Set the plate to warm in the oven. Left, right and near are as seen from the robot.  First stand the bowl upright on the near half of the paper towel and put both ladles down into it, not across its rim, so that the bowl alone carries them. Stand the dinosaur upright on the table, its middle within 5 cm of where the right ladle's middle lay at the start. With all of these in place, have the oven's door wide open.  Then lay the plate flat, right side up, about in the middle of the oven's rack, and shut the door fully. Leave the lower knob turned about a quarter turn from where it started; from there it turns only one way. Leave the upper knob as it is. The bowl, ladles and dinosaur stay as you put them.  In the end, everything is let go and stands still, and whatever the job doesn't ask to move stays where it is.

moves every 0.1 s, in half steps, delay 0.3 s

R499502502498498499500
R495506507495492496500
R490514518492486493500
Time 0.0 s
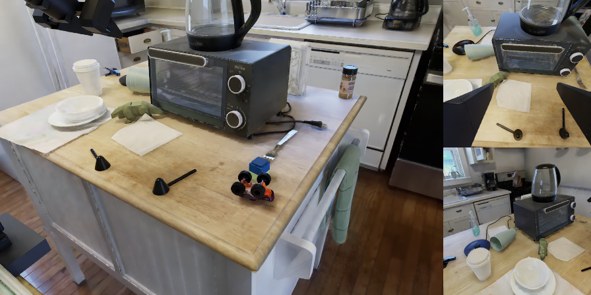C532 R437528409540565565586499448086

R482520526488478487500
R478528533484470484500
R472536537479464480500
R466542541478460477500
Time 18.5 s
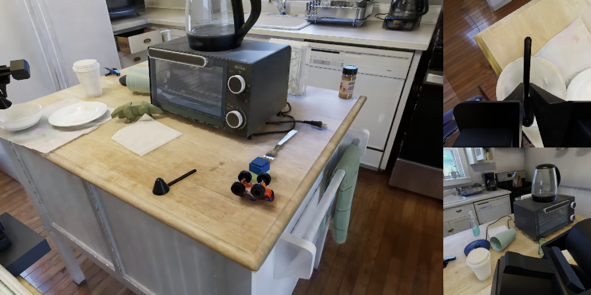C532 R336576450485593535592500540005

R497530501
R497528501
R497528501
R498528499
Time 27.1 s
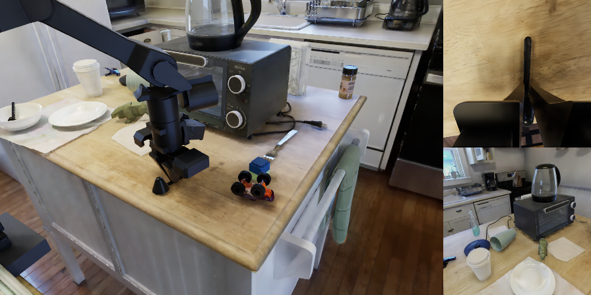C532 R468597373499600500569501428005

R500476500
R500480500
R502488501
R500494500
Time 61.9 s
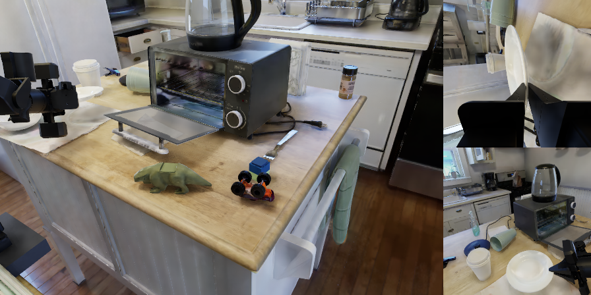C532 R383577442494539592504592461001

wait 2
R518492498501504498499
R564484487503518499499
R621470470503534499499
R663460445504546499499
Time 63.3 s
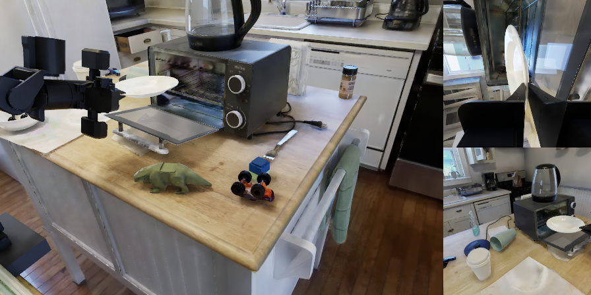C532 R439562412550533580483594471001

hold
hold
hold
hold
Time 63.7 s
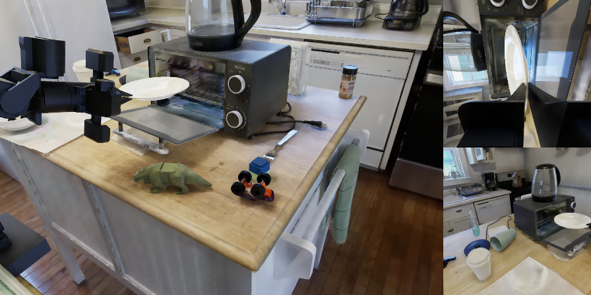C532 R444561407557532576482595473001

hold
R502502505
R507502511
R513500517
R516500521
R517500523499500502499
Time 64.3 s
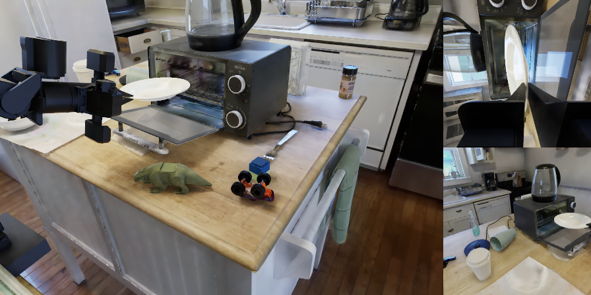C532 R444561407556533576481595473001

R517500523
R517500523
R515500522
R515502522
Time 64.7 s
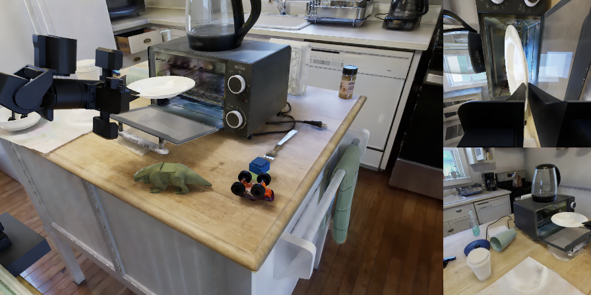C532 R447562412556533576481594473001

R517500523
R517500523498498499499
R517498523
R517500523
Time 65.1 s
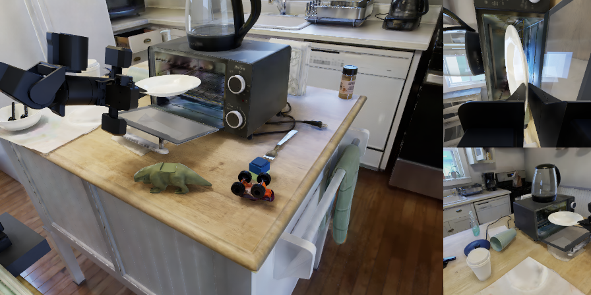C532 R451562416556534575481594472001

R517502523499502502499
R515500522
R517498523
R517500523
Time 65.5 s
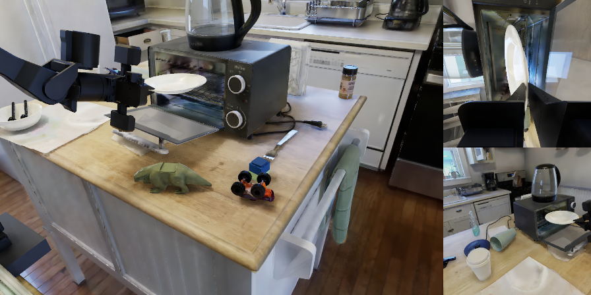C532 R454562420556534575481594472001

R517500523
R517500523
R518500521497500501499
R518498521
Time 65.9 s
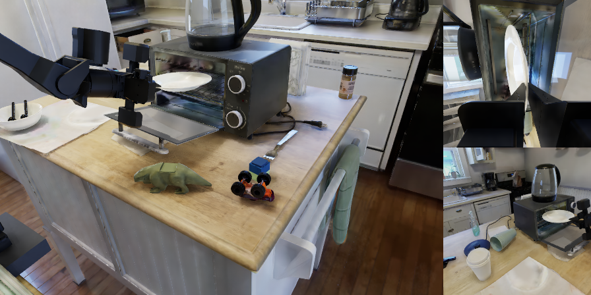C532 R458563426556535575480594471001

R516502521
R515502522
R517500523
R517500525
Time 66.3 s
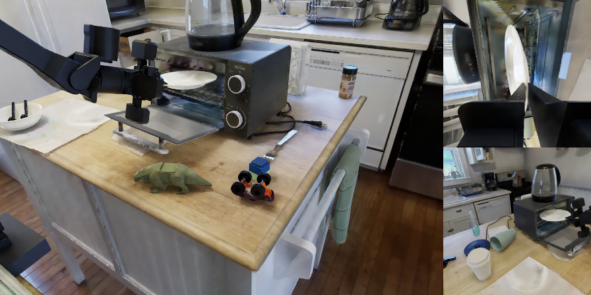C532 R461563430556536575480593470001

R517500523
R517500523
R517502523499500502499
R515502522
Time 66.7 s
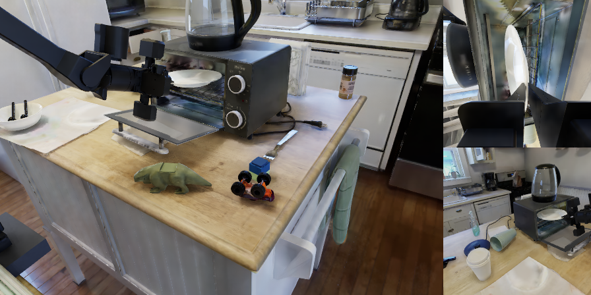C532 R464564434556536575480593470001

R516502521
R518502521
R517502523497500501499
R517502523
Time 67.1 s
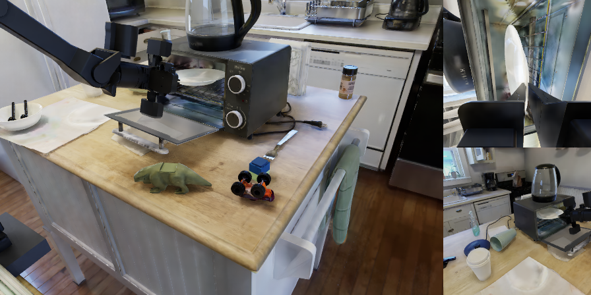C532 R468564439556537574479593470001

R515502522
R515504522
R517500523
R518502521
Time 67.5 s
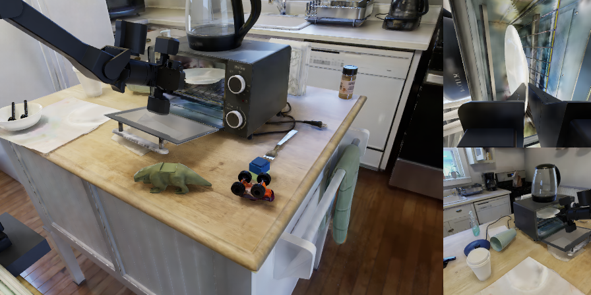C532 R471565443555538574478593469001

R518502521499500502499
R513506517
R510508514497500503499
R506512508
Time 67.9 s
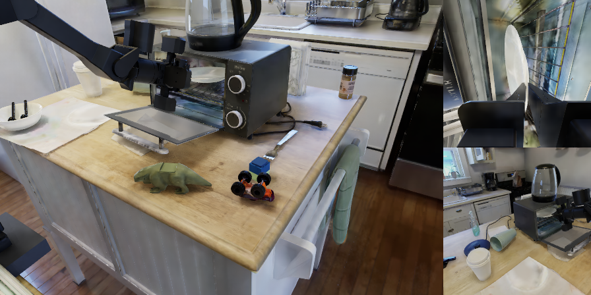C532 R474565448555538574478592468001

R502512505497500503499
R501514503497500503499
R501512503495500502499
R501512503497500503499
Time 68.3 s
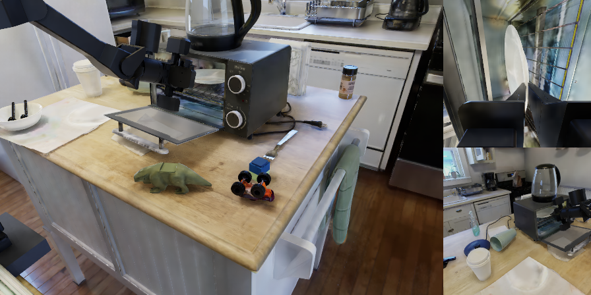C532 R476567449555541573477591467001

R499518502494498504499
R500518500
R500518500495500502499
R498514499497500503520
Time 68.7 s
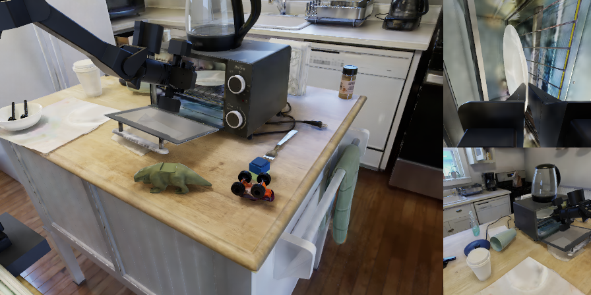C532 R476569450554543572475590465001

R498512499497500503520
R500506500497500501515
hold
hold
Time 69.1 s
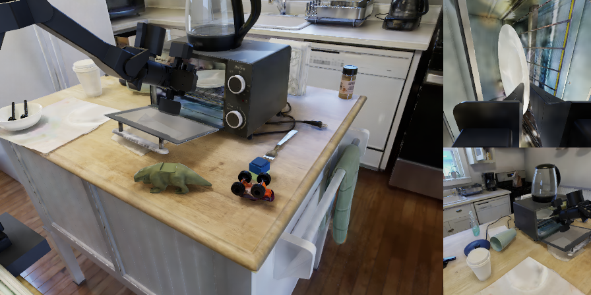C532 R476571450553545572474589463014

hold
hold
hold
R498498495
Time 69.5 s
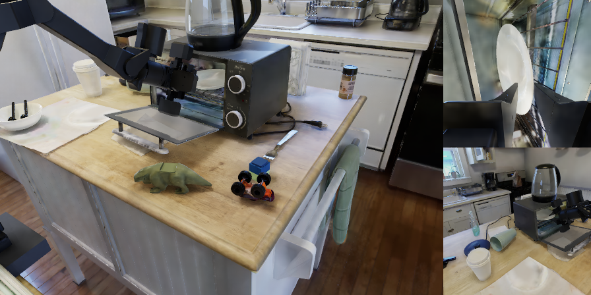C532 R476571450553546571474589463020

R493496491
R492494487
R489488488
R491494490
R491490488
R490488486
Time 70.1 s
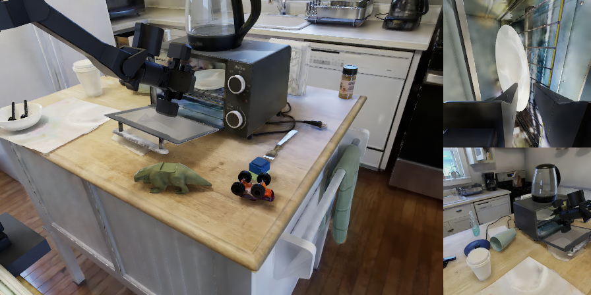C532 R474571448553546571473589462020

R488484485
R490482486
R490482486
R490480486
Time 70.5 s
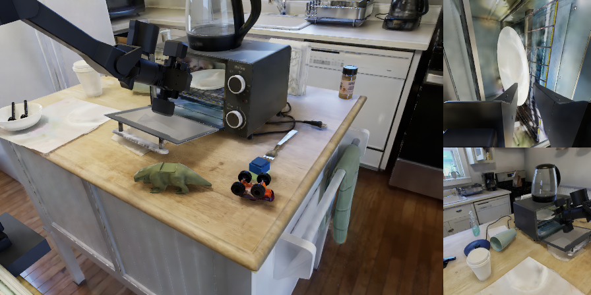C532 R472568445553546571474589462020

R491484488
R493490491
R497492497
hold
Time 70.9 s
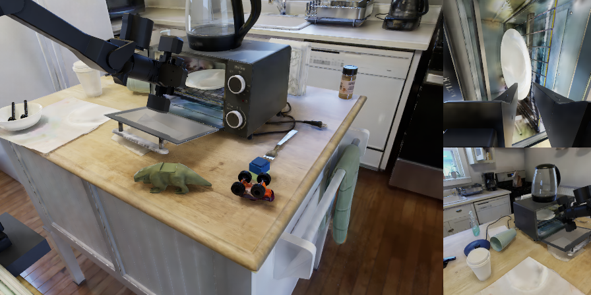C532 R471565443553546571474589462020

hold
hold
R493498491
R474502465496500505500
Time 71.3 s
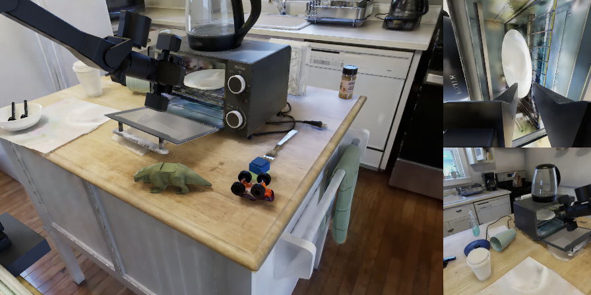C532 R470564442553546571474589462020

R451512430490500509500
R429520401485500512500
R412536382483500513500
R407550374481500512500
R408560376483500513500
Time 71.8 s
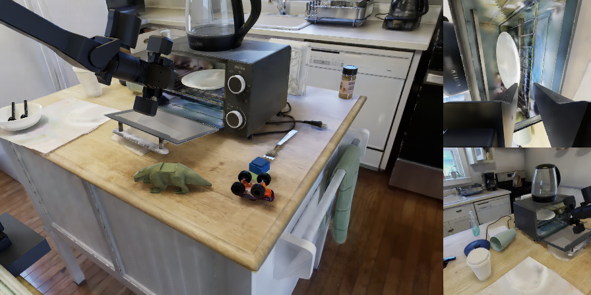C532 R461565429551553568469585457020

R418562389485500514500
R435556414488500511500
R459536447492500506500
R484514479
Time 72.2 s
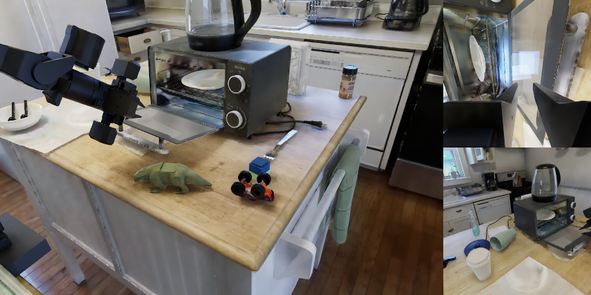C532 R443576405545565561462576448020

R498502495
hold
hold
hold
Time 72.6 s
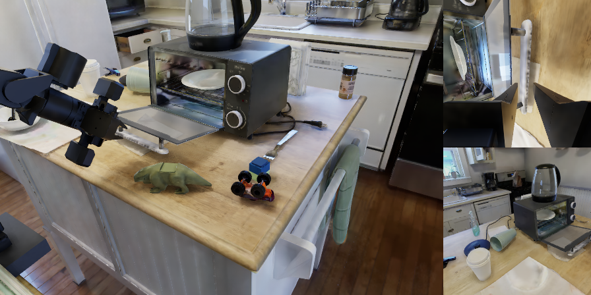C532 R438580398544568559460573445020

R503506503
R506512506
R507520511
R508522513
R510524514
R512522513
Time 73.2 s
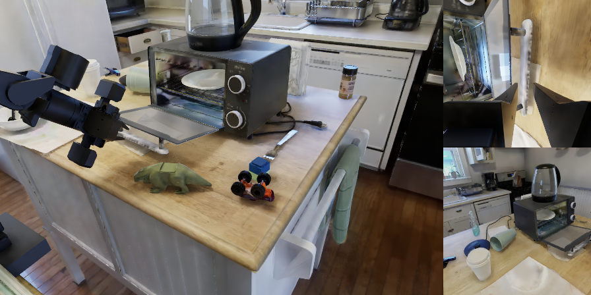C532 R439582399544568559460574445020

R511520512
R508518513
R509516512
R511516512
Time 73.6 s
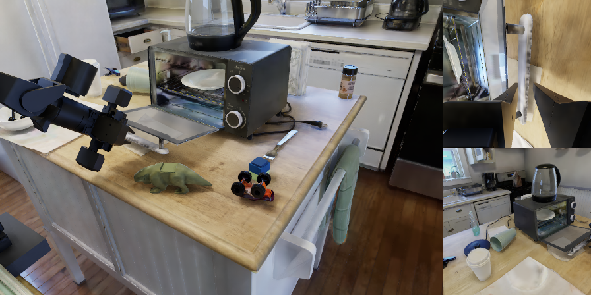C532 R441586402544568559461574445020

R511514512
R510514514
R509512512
R507510511
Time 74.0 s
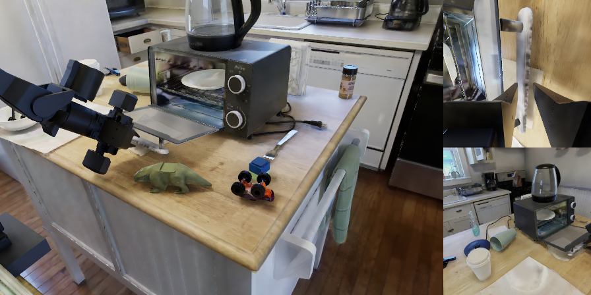C532 R443590404544568559460573445020

R504500508
R503488503
R501478503497500503500
R503474503
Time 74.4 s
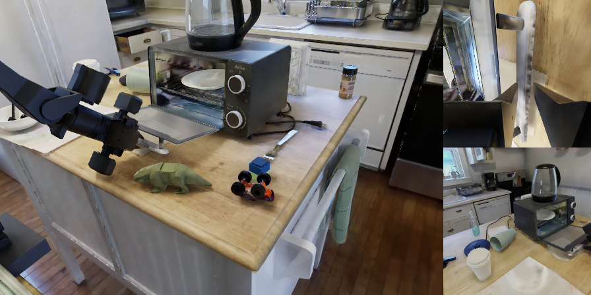C532 R444592406544568559460573445020

R504470506
R506468508499500502500
R507466509
R507466509497500501500
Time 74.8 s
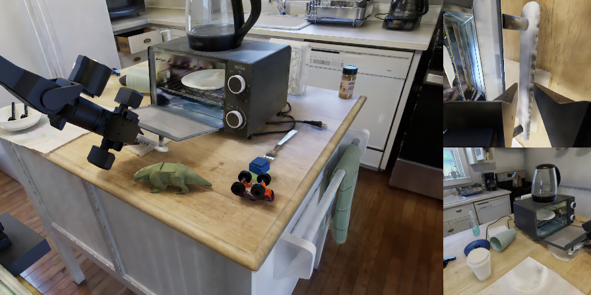C532 R444588406542570557459571443020

R509464512500500500494
R511462512500500500493
R509466512
R510466514499500502500
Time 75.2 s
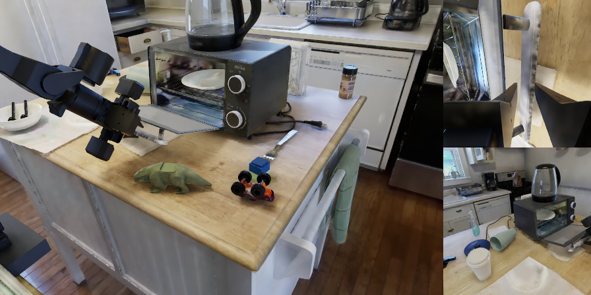C532 R445583407540573555457568441019

R508468513
R509470512497500501500
R510472514
R510474514497500501500
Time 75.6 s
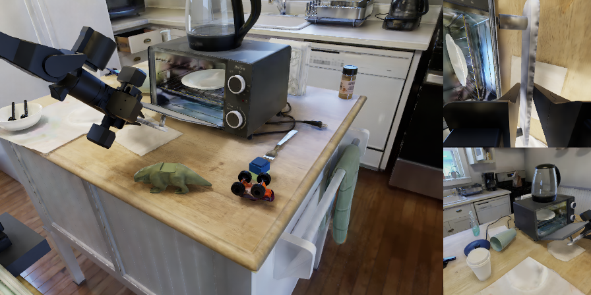C532 R446576409540574554457567440014

R510474514
R510476514497500503500
R512474515
R512474515
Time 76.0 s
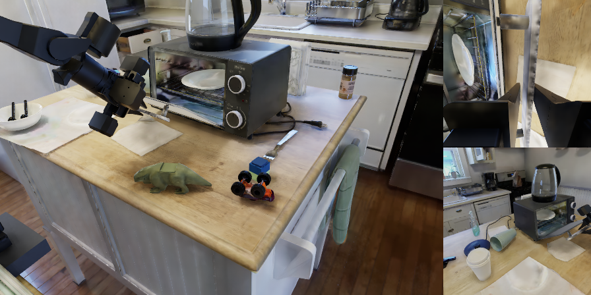C532 R448572411539575553456566439014

R512476515
R511478517
R513478517
R513478517
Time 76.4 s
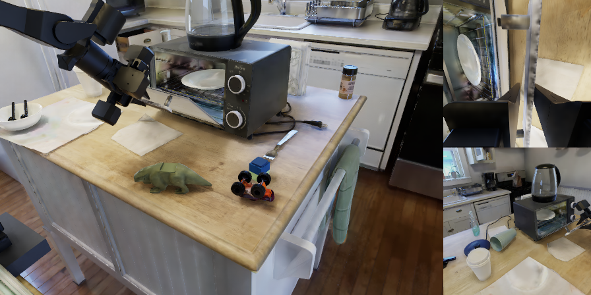C532 R450567415538576552456565438014

R513480517
R515480518
R514480520
R515484518
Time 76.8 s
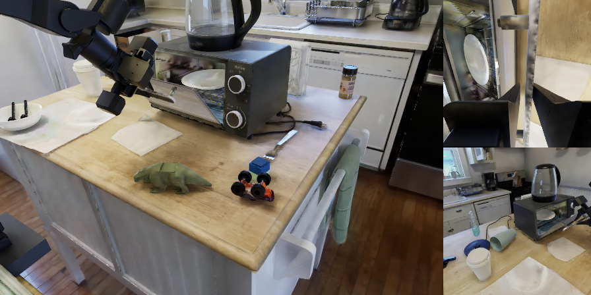C532 R453563418539576552456565438014

R514486520499500502505
R514488520499500502505
R514490520497500501505
R514492520
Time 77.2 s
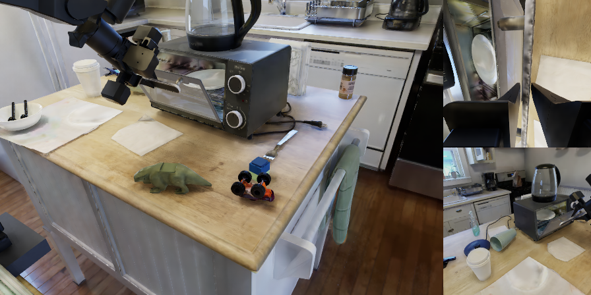C532 R455558422539576553456565438016

R516494521
R516494521
R516496521500500500505
R516498521500500500505
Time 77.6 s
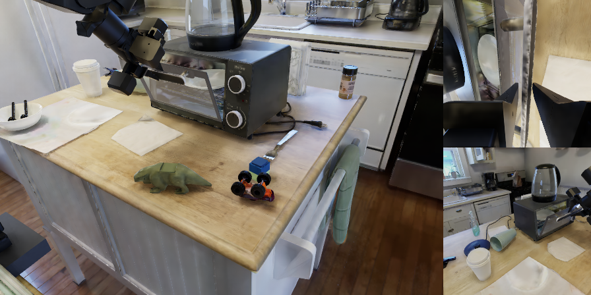C532 R459555426539576553456566439019

R516500521499500502505
R516502521
R514504522
R516504521
